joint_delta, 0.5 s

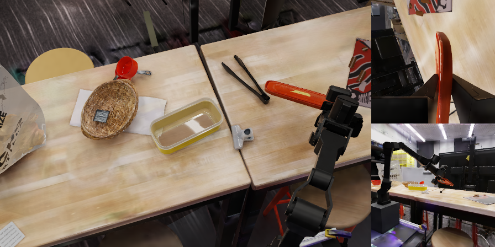R joints -45 95 63 -2 -11 88, 361 -317 168, 70 -44 -56, -42 37 -83, 10. Camera -187 300 1292, 49 -15 -86, -32 -95 -1

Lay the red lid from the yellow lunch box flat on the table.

R426643510597486487490
